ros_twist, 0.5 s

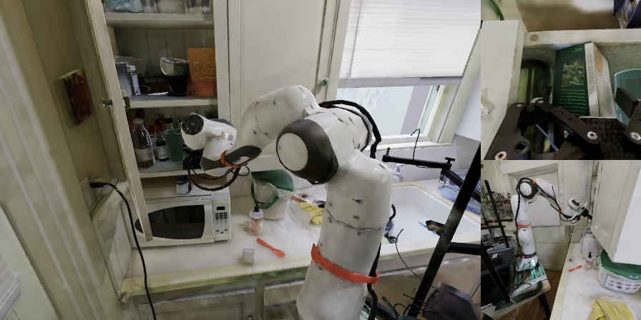R 675 -201 420, 56 -56 -61, 71 71 0, 88. Camera -63 431 824, 58 -71 -41, -77 -63 0

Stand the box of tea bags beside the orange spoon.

twist: {linear: {x: -0.001, y: 0.000, z: 0.001}, angular: {x: 0.00, y: 0.00, z: 0.00}}
gripper: {position: 0.088}
